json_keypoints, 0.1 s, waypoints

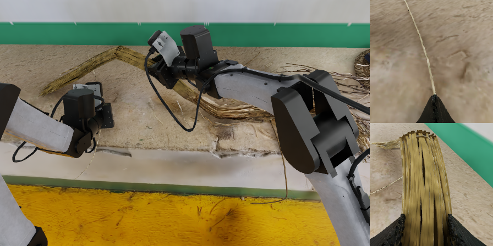R 502 139 128, 42 83 -37, 90 -43 6, 36. L 430 302 18, 81 13 -57, 15 -99 -1, 1. Camera -24 -15 646, 54 8 -83, 7 -100 -5
{"right": {"points": [451.5, 39.8, 171.7, 477.1, 151.3, 125.8, 527.8, 126.9, 129.3]}, "left": {"points": [332.3, 286.9, 86.0, 431.3, 291.8, 17.6, 428.2, 312.4, 17.8]}}

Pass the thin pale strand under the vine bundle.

{"right": {"points": [445.7, 46.9, 125.6, 478.1, 149.7, 70.0, 509.8, 135.0, 72.4]}, "left": {"points": [332.2, 287.2, 85.1, 431.3, 293.2, 16.9, 428.3, 313.0, 17.3]}}
